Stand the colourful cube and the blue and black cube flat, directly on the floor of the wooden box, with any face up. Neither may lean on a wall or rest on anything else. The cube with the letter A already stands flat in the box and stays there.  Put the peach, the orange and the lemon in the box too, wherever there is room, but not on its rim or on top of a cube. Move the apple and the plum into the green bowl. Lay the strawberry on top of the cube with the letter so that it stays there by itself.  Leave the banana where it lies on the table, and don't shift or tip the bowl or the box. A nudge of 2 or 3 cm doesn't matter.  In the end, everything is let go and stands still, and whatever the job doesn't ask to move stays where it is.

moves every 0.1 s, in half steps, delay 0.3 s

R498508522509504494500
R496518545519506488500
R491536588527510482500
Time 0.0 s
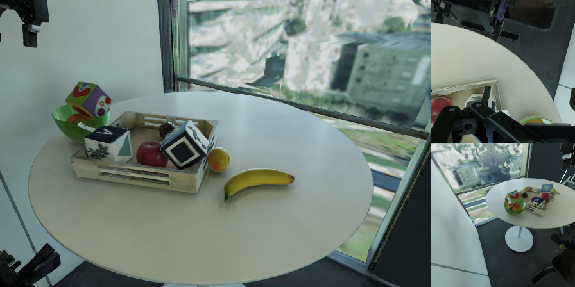C529 R408525381489597477406498533088e389436281

R487550618532512477500
R485560641534514474500
R486566655537516473500
R488574659541518471500
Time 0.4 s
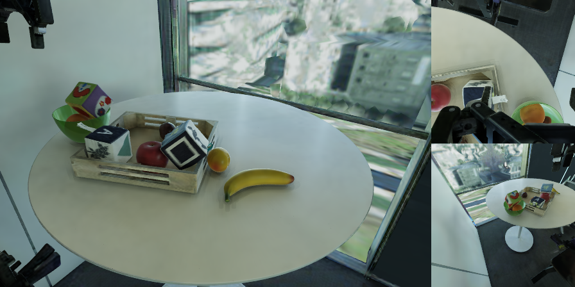C529 R408528389494599487407499535088e389436282

R492578661544518470500
R495582640544518473500
R500586619542516476500
R505576580531512484500
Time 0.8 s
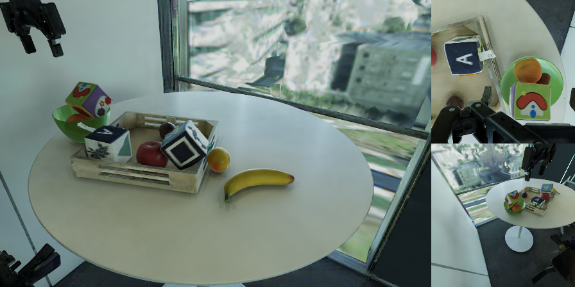C529 R406537412509599508410504542088e391437291

R507566551520508491500
R507538527511506497500
R507514516505504499500
R508498510
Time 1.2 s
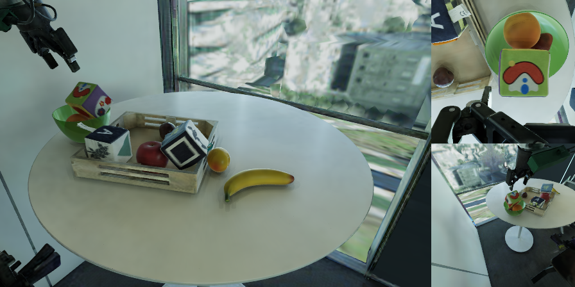C529 R406549428522594526413507549088e395440303

R506492509
R506492509
R505492508
R506494506
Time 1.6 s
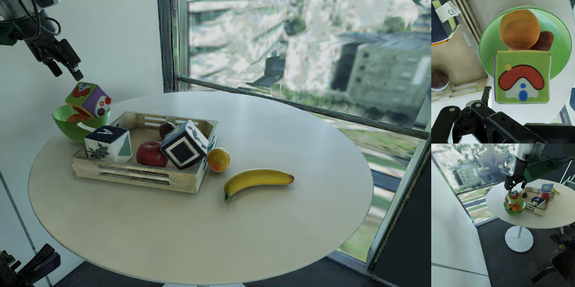C529 R406554430523593528414506551088e397441306

R502496504
hold
hold
hold
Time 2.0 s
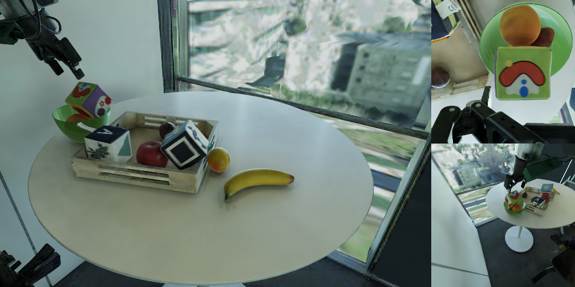C529 R407553431523593529414506551088e397441306

hold
hold
hold
R506518509
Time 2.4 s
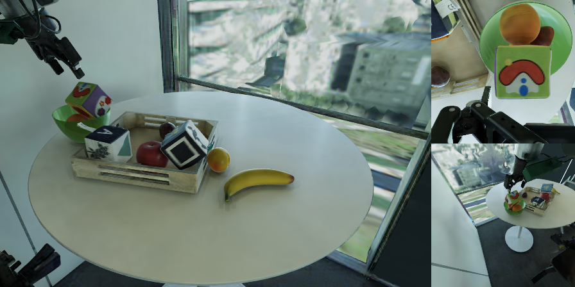C529 R407553431524593529414506551088e397441307

R510536518
R514554523500498500500
R516566528
R511562528
R508550526
R504538524
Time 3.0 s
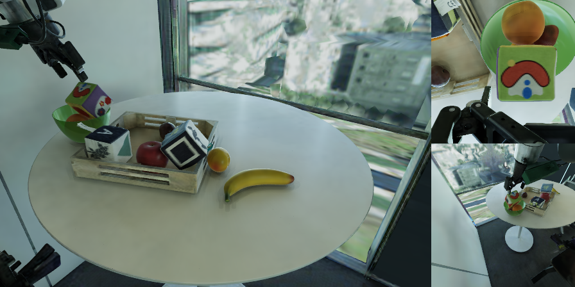C529 R408556432525592529414507551088e398442309

R504530521
R503528518
R504528516
R504528512
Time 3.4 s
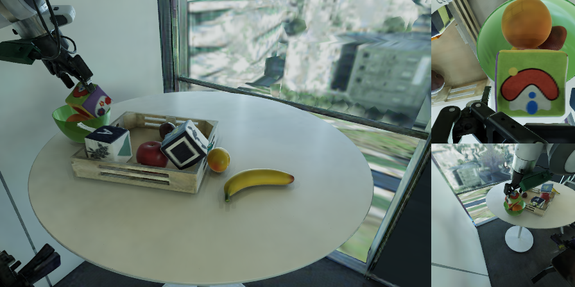C529 R410564434524593529414506551088e400445315

R504530509
R502522508
R500516507
R498508508
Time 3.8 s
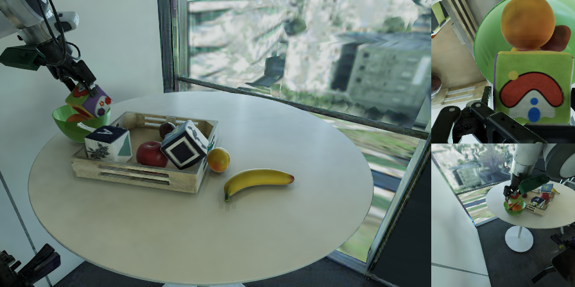C529 R411567436524593529414507551088e401446317

R498504508
R499504506
R499504506
R500504504
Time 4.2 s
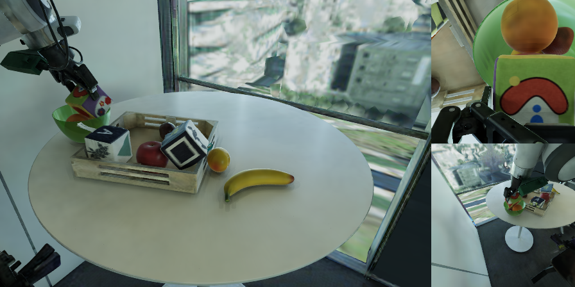C529 R411569436524593529414506551088e402447319

R500504504
hold
hold
hold
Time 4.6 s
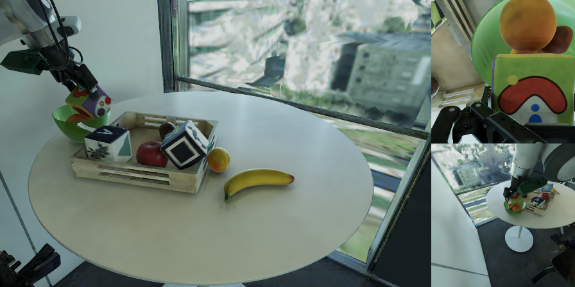C529 R411569436524593529414506551088e402447319

hold
hold
R499498497500500500460
R499498497500500500460
R499498497500500500460
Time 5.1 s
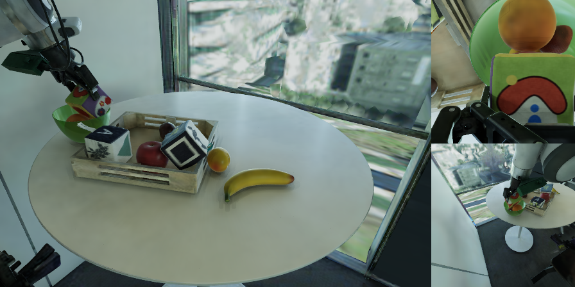C529 R411570437524593529414506551088e402448319

R499498497500500500460
R499500497500500500460
R499500497500500500460
R499500497500500500460
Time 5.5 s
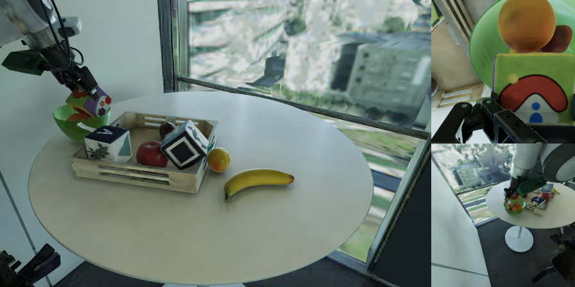C529 R411569437524593529414506551072e402448319

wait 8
R498476492
R495454485
R502422480491494504490
R507396474480488509490
R556400461460478516490
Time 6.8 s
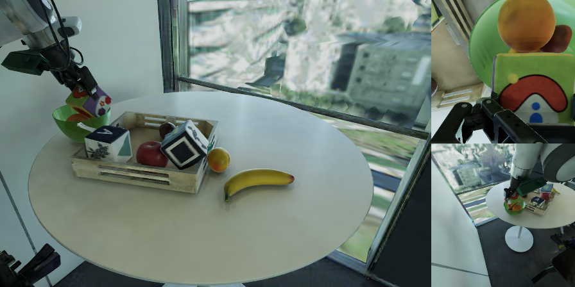C529 R411569437524593530414506551072e402447319

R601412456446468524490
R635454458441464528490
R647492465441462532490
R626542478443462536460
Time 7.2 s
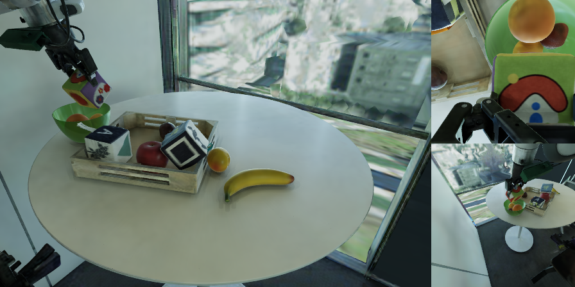C529 R415557433519596521412507546072e402444313

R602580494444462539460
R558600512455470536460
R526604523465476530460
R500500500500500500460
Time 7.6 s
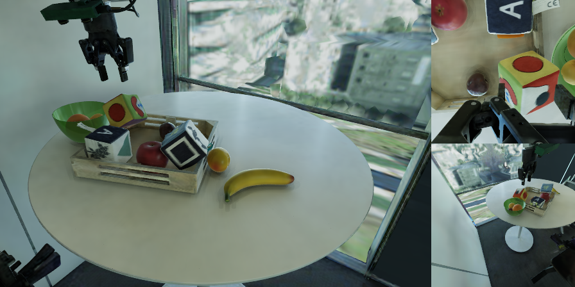C529 R439553424508599494405510530055e410448316

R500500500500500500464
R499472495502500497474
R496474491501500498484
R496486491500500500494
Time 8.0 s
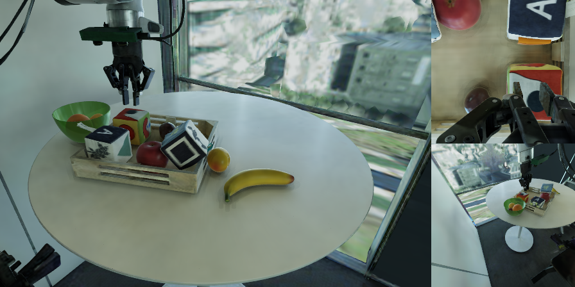C529 R445567424500598481403504522022e419458327

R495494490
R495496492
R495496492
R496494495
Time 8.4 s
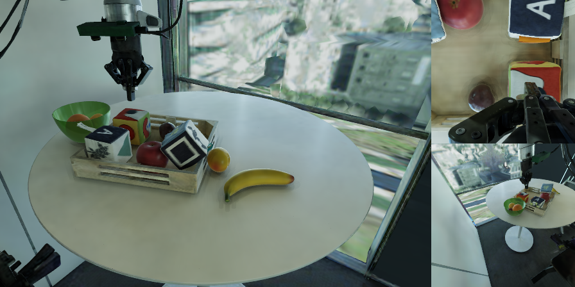C529 R446564424501598482403506523000e418456326

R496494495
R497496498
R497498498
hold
